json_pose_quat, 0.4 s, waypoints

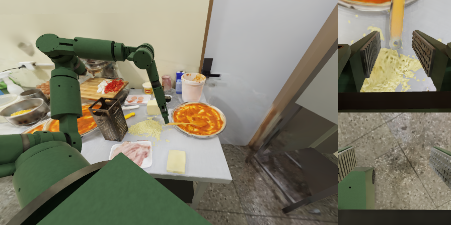R 371 -435 -85, 30 -1 -95, 1 -100 1, 85. L 483 328 84, 13 -13 -98, -65 -76 1, 41. Base. Head 35 38. Camera 99 34 504, 64 45 -62, 57 -82 -1
{"right": {"position": [0.371, -0.435, -0.085], "rotation": [0.005, 0.988, 0.007, 0.152], "gripper": 0.085}, "left": {"position": [0.483, 0.328, 0.084], "rotation": [0.036, 0.935, -0.344, 0.084], "gripper": 0.041}, "base": [0.000, 0.000, 0.000], "head": [0.610, 0.661]}

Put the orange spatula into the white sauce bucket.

{"left": {"position": [0.488, 0.325, 0.088], "rotation": [0.052, 0.910, -0.393, 0.119], "gripper": 0.043}, "head": [0.609, 0.660]}
